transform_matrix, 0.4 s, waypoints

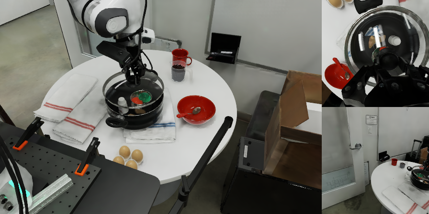R 555 -66 188, -1 0 -100, 34 94 0, 46. Camera -128 -437 753, 69 25 -68, 35 -94 1
matrix: -0.940 0.341 -0.009 0.555 0.341 0.940 0.004 -0.066 0.009 0.001 -1.000 0.188; gripper: 0.046

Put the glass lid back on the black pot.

matrix: -0.932 0.348 -0.101 0.554 0.346 0.937 0.039 -0.067 0.109 0.002 -0.994 0.172; gripper: 0.006
